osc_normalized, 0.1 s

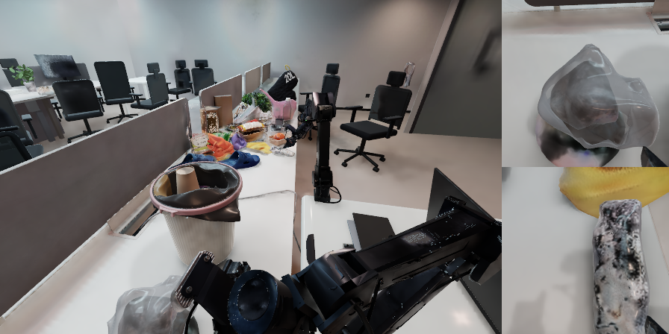R 179 -700 90, 60 -14 -79, -23 -97 -1, 85. L 280 361 223, 87 -10 -49, -11 -99 1, 87. Camera 148 523 599, 18 -86 -49, -98 -21 0

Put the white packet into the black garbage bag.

[-0.005, -0.023, -0.009, -0.002, 0.000, -0.004, -0.94, 0.000, 0.000, 0.000, 0.000, 0.000, 0.000, -1.00]
